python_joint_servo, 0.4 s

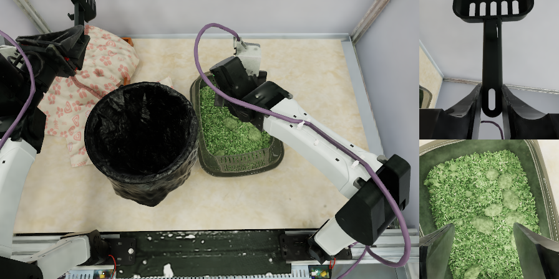R joints 38 103 89 -38 33 33, 403 -89 166, 72 -10 -68, -13 -99 1, 69. L joints 8 77 64 9 22 -94, 445 269 358, 97 -25 -7, 9 7 99, 21. Camera 39 3 789, 35 -2 -94, -2 -100 1
right.servo_j([0.671, 1.798, 1.555, -0.663, 0.574, 0.582])
right.gripper.move(0.069)
left.servo_j([0.141, 1.336, 1.119, 0.152, 0.387, -1.640])
left.gripper.move(0.021)

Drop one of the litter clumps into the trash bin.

right.servo_j([0.673, 1.799, 1.555, -0.665, 0.590, 0.579])
left.servo_j([0.153, 1.349, 1.138, 0.194, 0.409, -1.615])
left.gripper.move(0.000)
